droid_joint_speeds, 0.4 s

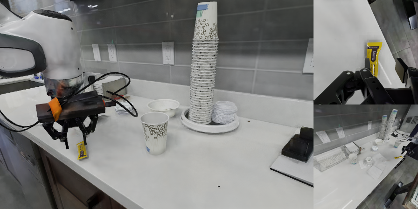R joints -11 -16 -8 -160 17 144 -94, 358 -90 58, 5 20 -98, -89 46 5, 44. Camera 134 -579 341, 74 58 -34, 60 -80 -5

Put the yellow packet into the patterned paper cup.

[-0.01, 0.00, 0.01, 0.01, 0.00, -0.01, 0.01, 0.49]
